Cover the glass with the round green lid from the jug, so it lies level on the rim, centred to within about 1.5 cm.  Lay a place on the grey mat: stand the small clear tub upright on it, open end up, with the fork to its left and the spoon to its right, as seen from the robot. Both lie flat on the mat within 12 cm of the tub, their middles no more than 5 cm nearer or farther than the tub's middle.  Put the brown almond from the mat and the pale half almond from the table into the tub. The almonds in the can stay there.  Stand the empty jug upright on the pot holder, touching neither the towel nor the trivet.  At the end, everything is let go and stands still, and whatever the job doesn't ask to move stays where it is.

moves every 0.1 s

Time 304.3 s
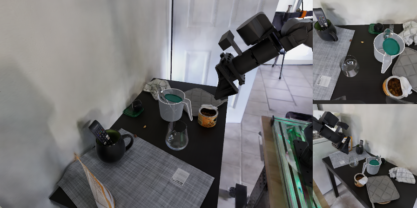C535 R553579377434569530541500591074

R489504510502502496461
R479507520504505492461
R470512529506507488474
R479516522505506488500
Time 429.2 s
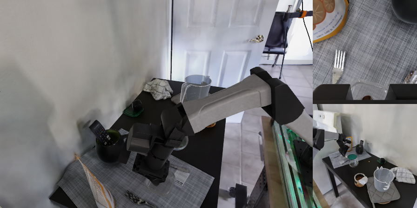C535 R499634330464593505518501598014

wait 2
R501499500500500500514
R501499501500500500513
R501499501500500500509
hold
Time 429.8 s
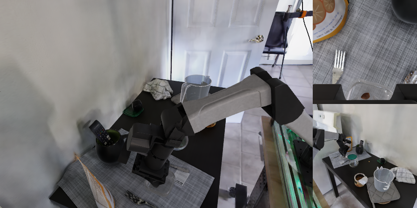C535 R499634330464593505518501598025

hold
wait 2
R501484501
R501469501
R500453511501501502500
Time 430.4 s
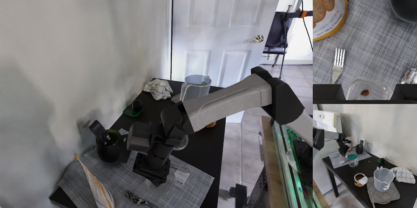C535 R499631330465594506518501598024

R497440521501502505500
R498438537502504506500
R498440552502505507500
R499455557503505506500
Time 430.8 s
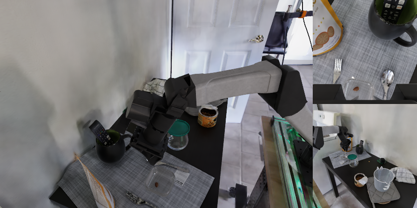C535 R497614340458590508523502597024

R500468553503503505500
R500478545503502503500
R500486528
R498491528502499503500
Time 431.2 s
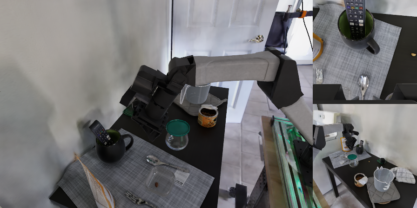C535 R497607355455589513529501596024

R497497532501499503500
R496500539501500504500
R495499534501500504500
R493502536501501504500
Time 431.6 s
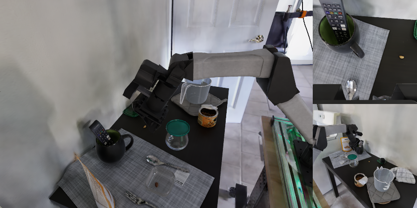C535 R497608366455588515532500595024

R492504535501500505500
R490507538501500505500
R490508528501498504500
R491512533501499503500
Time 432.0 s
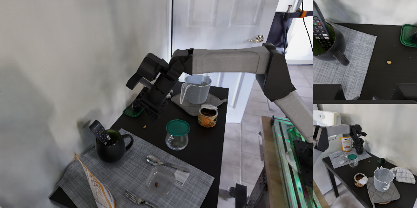C535 R497607377452586518534500594024

R490516536501499503500
R488519540501500503500
R488519533
R487524533501500503500
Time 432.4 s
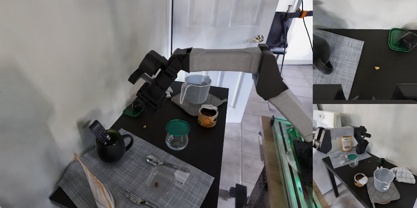C535 R496609389450584521538499593024

R486527532501500503500
R485530534501500504500
R486528527500499503500
R487530521500500503500
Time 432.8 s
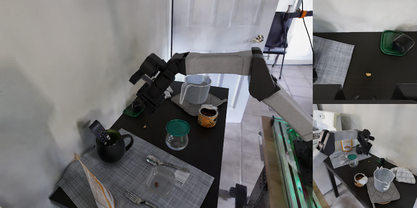C535 R494615397449583523540500592024

R485528513501499504500
R484528508501499504500
R487531506
R490532504500499501500
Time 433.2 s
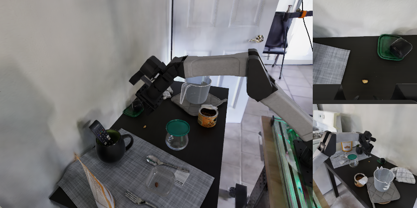C535 R491617400445580525541500591025

R491533503
R493533502
R493531503499499500500
R494530502
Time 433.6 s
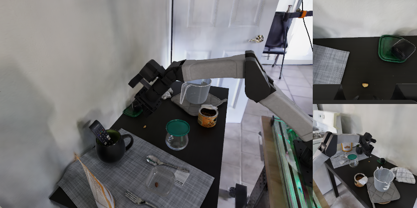C535 R490621401444579525541500591025

R495530502
R495528501
R496526501
R498525500
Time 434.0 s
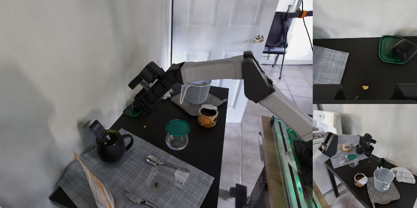C535 R489622401444579525541500591025

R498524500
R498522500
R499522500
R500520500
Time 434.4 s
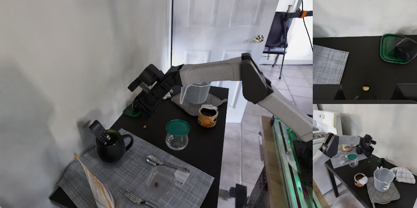C535 R489626401444579525541500591025

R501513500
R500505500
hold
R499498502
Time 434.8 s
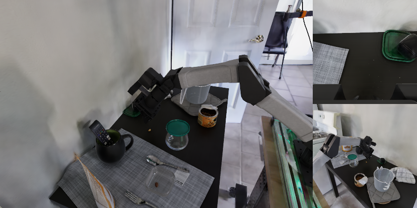C535 R489628401445580523540501592025

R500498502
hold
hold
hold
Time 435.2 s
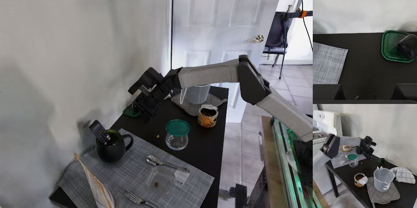C535 R489628402445580524540501592025

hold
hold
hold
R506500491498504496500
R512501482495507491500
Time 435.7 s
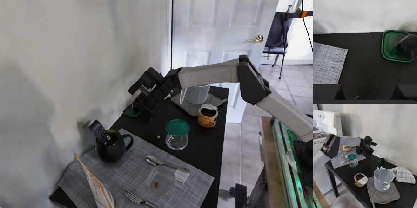C535 R489628401446581523541501591025

R518502474493510486500
R520502471492511485500
R519505473493509486500
R523510475493508486500
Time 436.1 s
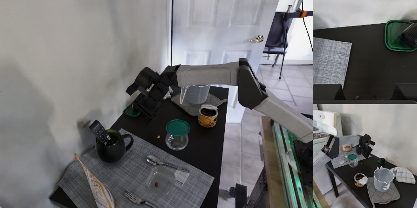C535 R491627395454586522547502588025

R524512481494508486500
R523511484494508487500
R517507487496507490500
R514504487497506492500
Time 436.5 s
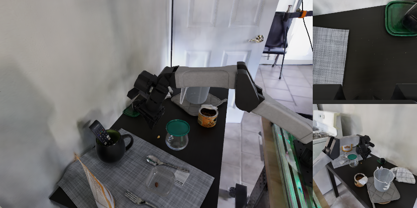C535 R496629392464591520552502586025

R513503487497505493500
R511503487498504494500
R510503488498504494500
R510503488498504494500
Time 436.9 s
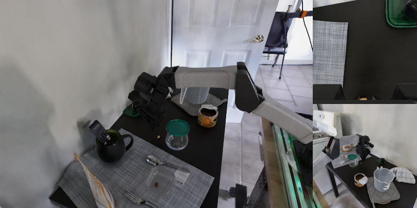C535 R498630389468593518554502584025

R509502490498504495500
R507502492499503496500
R505501494500502497500
R504501495500502497500
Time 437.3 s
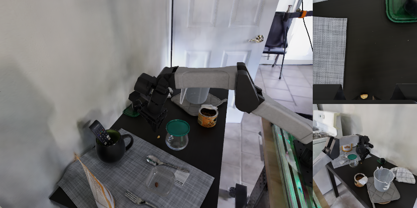C535 R499630388470594517555502584025

R504501495500502497500
R503501495500502497500
R502501496
R502501497
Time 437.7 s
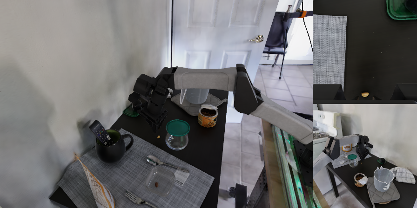C535 R500630387472594518556501583025

R502501499
hold
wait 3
R501506500499500499500
R502511499498500498500
